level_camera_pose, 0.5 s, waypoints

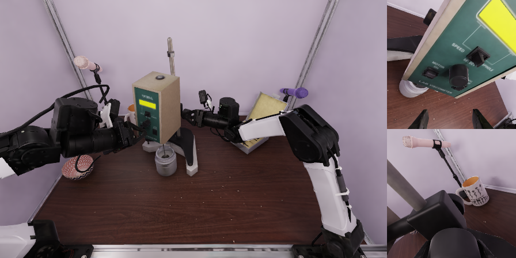R -28 434 626, -91 5 42, 39 49 78, 46. L -165 355 405, 57 46 68, 77 -59 -24, 46. Camera 641, 0 63 77, 100 0 0
R493608407409505542539549578046 L459589351557546568577441476046

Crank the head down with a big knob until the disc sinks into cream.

R493609407410503543542497591042 L459589351557546568577441475046
